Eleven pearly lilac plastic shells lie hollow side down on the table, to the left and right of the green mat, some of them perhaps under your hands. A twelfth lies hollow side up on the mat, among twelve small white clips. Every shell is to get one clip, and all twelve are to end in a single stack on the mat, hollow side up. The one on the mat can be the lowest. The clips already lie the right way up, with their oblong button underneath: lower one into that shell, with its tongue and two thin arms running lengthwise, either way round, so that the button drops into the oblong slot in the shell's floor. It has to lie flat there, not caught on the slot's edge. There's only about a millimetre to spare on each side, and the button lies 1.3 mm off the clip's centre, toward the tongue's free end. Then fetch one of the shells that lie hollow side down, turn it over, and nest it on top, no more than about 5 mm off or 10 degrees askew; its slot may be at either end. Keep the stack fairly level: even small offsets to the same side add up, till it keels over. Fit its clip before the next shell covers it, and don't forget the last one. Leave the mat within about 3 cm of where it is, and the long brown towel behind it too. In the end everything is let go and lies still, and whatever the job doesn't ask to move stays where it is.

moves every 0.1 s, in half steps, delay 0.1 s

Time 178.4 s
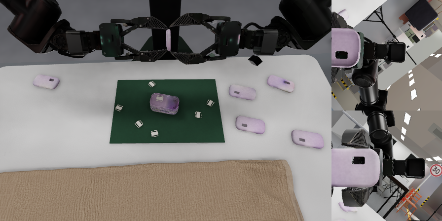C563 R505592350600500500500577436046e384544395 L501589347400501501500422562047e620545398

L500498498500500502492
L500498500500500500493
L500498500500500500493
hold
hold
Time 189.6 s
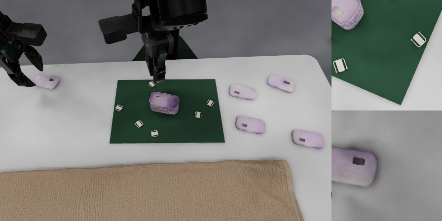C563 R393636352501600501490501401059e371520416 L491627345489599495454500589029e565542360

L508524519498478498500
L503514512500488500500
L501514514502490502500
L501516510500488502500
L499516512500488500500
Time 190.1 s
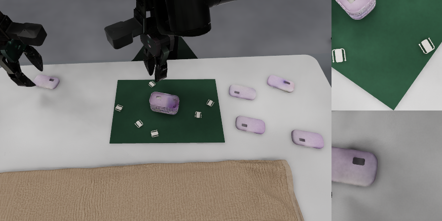C563 R393636352501600501490501401059e371520416 L492630347490599492442501582029e569544361

L499516514502488500500
L499516512502488502500
L501516510500488502500
L501512508500490500500
L501506506
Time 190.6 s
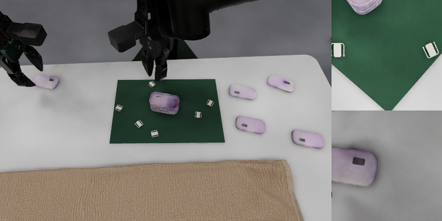C563 R393636352501600501490501401059e371520416 L491633350490599491434500575029e571547363

L502504504
hold
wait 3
R498506504500510500500
R497512506500520500500
R499512508500520500500 L496508496
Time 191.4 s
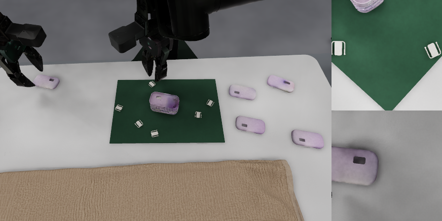C563 R392637353501600500481500402059e371520415 L491634350490599491434500575029e570548363

R499510508500514500500 L491514491500498500500
R499506506500510500500 L489516491
R499506506500508500500 L489512493500498502500
R502504504 L492508495
R502508504 L496510500
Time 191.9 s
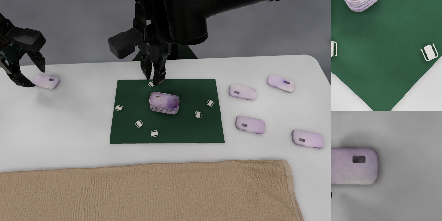C563 R392639353500600500474500403059e371521415 L490637348490599491433500574029e569549363

R502514502 L496512500
R500514504 L496512500
R498512504 L498508500
R498510504 L498506500
R500508504 L498504500
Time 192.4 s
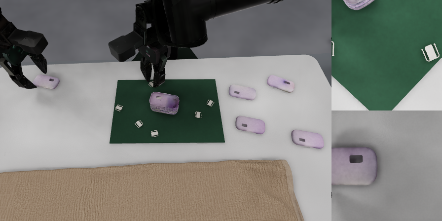C563 R392641353500600499474500403059e371521414 L489639348490599491433500574029e569550364

R499504506
R500502504502502500480 L498500502500500500485
R498502504502502500480 L498500500500500500485
R500502502500500500484 L498500500500500500488
R498502502500500500493 L498500500500500500495
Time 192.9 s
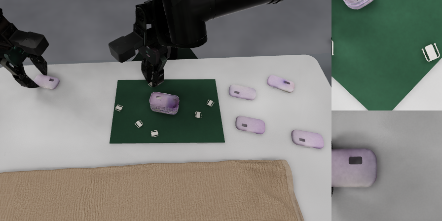C563 R393641353500600500474500403046e371522414 L489639348490599491433500574019e568550364

R498502502500500500493 L498500500500500500495
R498500502500502500493 L498500500500500500495
L498500500500500500505
hold
hold
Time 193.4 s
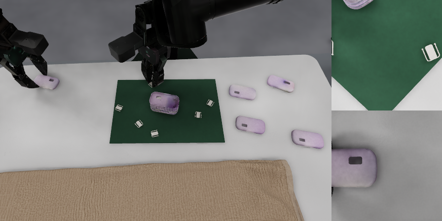C563 R392641353501600500474500404046e371522414 L489639348490599491433500574019e568550364

hold
hold
hold
R502474500 L500486500500490500500
R502448500 L500474498500482500500
R501458490 L503460490500472500500
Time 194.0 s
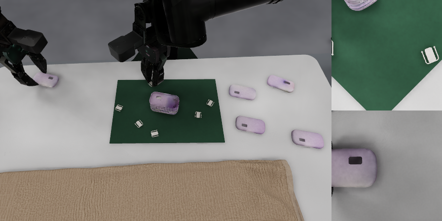C563 R392637355500600501473501404046e371521415 L489637348491599490428500570019e570550364

R501482488 L508450481500464500500
R500496496 L511454469500462502500
R500498496 L516460463500464502500
R500498496 L511476477500478502500e517474490
R500498496 L511484477500482502500e513468487
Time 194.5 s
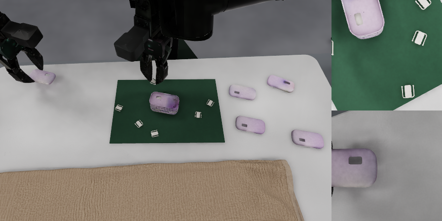C563 R392635354500600500473500404046e371519417 L492628342493599489410499545019e574549364

R502498496 L518486468498480498500
R502498496 L520488464498478498500
L510492479500486500500
L508496481500488500500e507474491
L508498481500486500500e505470488
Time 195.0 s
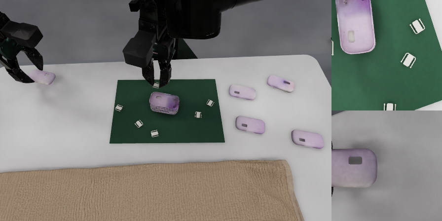C563 R392635354500600500473500404046e371519417 L494626337495599488405499531019e576545363

L514498477496488498500
L512500483498490500500
L510502485500490500500
L508502485500490500500e501482494
L507500487500490500500e501476492
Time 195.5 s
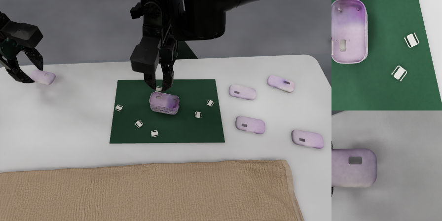C563 R392635354500600500473500404046e371519416 L496627334496599488403499523019e577542362

L507496487
L503496494
hold
hold
L499502490
L499504486
